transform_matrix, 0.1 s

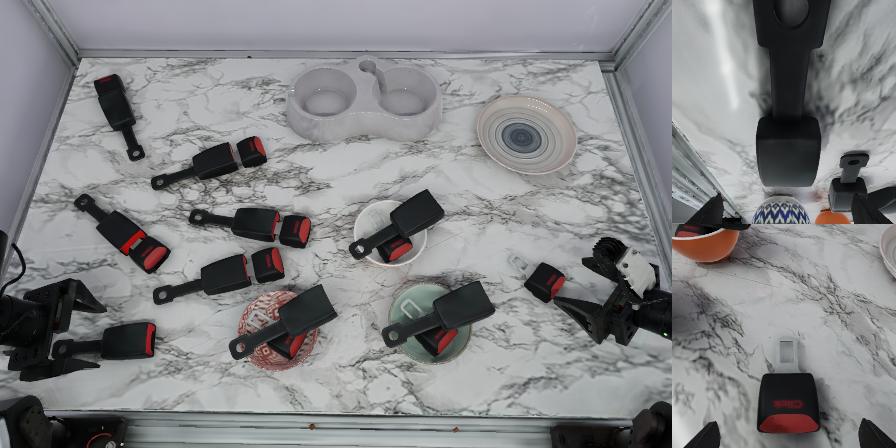R 227 -352 68, 55 61 -57, 74 -67 0, 80. L 140 351 68, 4 -43 -90, 99 10 -1, 77. Camera 1 -6 720, 44 2 -90, 1 -100 -1
right matrix: 0.389 0.739 0.550 0.227 0.422 -0.674 0.606 -0.352 0.819 -0.004 -0.574 0.068; gripper: 0.080
left matrix: -0.097 0.994 0.039 0.140 0.899 0.105 -0.426 0.351 -0.428 -0.006 -0.904 0.068; gripper: 0.077

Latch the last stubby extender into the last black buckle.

right matrix: 0.376 0.727 0.574 0.238 0.424 -0.686 0.591 -0.352 0.824 0.021 -0.566 0.057
left matrix: -0.084 0.995 0.062 0.149 0.889 0.103 -0.447 0.346 -0.451 0.018 -0.892 0.054; gripper: 0.078
